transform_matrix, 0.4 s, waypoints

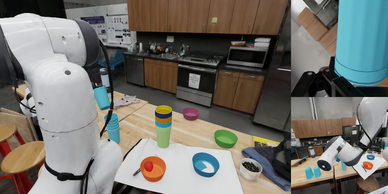R 318 -393 337, -39 -92 1, 65 -28 -71, 75. Camera -299 156 653, 47 -77 -43, -86 -51 -4
matrix: -0.656 0.648 -0.386 0.318 0.268 -0.278 -0.922 -0.393 -0.705 -0.709 0.009 0.337; gripper: 0.075

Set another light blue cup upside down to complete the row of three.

matrix: -0.912 0.236 -0.336 0.372 0.330 -0.065 -0.942 -0.395 -0.244 -0.970 -0.018 0.283; gripper: 0.039
